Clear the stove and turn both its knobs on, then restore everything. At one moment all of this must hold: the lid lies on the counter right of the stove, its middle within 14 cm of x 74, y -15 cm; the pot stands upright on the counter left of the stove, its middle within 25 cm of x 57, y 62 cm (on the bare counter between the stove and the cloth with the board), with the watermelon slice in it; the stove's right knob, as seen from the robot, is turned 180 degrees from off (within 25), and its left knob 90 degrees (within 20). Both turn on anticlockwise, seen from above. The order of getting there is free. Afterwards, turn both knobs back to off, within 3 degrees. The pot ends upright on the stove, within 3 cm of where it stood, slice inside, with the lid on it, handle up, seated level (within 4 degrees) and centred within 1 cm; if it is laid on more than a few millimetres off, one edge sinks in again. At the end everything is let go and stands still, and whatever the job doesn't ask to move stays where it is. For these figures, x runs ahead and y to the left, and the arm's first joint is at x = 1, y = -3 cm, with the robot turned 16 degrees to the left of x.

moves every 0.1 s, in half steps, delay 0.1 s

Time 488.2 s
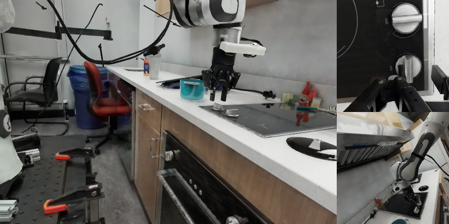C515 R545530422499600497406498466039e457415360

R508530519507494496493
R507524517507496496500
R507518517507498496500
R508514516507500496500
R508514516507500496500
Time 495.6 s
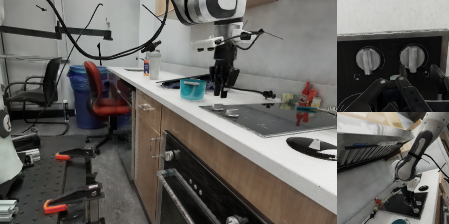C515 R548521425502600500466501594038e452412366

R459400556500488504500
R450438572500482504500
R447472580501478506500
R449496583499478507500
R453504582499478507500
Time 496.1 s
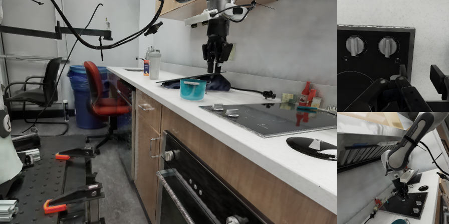C515 R540507438503600501455501589038e446409367

R459506581498478505500
R463510583498478505500
R465512584497478504500
R468512585496478505500
R468512585496478505500
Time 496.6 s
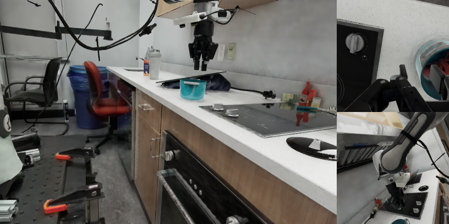C515 R530506456502600501441500581038e446411372

R469510587497478504500
R471510586497478504500
R482510559497484504500
R485510553496486502500
R489510547496488502500
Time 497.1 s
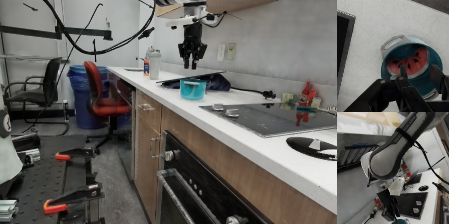C515 R524506468502600502432500573038e447414377

R489510547496488502500
R488510545496490505500
R489510540496492505500
R496512527497494504500
R501512522497496504500
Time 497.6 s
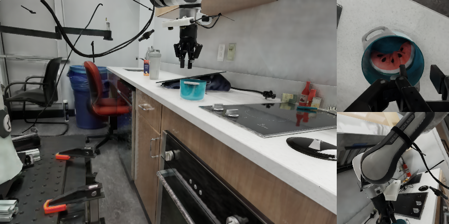C515 R520506476502600501427500569038e448416380

R500512518497496504500
R499510519496496502500
R497510520496496502500
R495510521496496502500
R495510521496496502500
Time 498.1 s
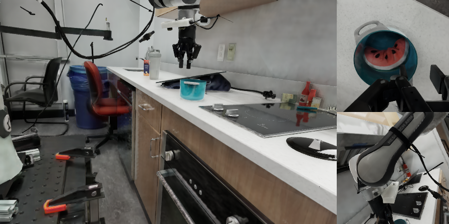C515 R519506479502600502425500567038e449417381

R499510514
R502510508
R505510504
R505510502
R505510502
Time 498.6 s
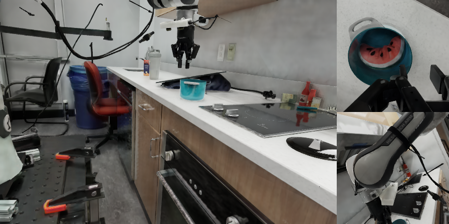C515 R519507480502600501425501566038e449418383

R504508503
R502506504
R502504504
hold
hold
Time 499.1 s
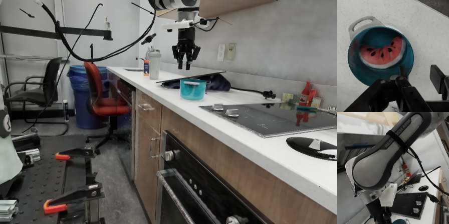C515 R519508481501600500424500566038e450420384

hold
R497498499
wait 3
R498498496
R498498496
R498512496
R498526496
R498548496
R499564498
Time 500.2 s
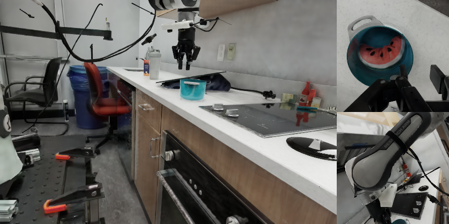C515 R519509480500600499424501565038e451420384

R501558502
R504556503
R506548503
R506542503
R506536503
